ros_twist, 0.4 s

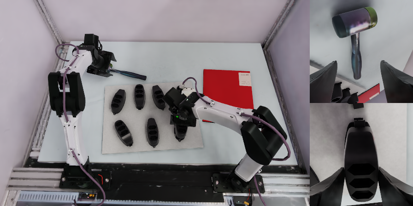R 241 -87 62, 37 -6 -93, -11 -99 2, 53. L 535 256 65, 44 -13 -89, 86 -22 45, 68. Camera -160 21 945, 49 1 -87, 2 -100 0

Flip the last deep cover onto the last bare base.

right_twist: {linear: {x: -0.003, y: -0.003, z: -0.048}, angular: {x: -0.03, y: 0.02, z: 0.00}}
right_gripper: {position: 0.012}
left_twist: {linear: {x: 0.000, y: 0.000, z: 0.000}, angular: {x: 0.00, y: 0.00, z: 0.00}}
left_gripper: {position: 0.068}
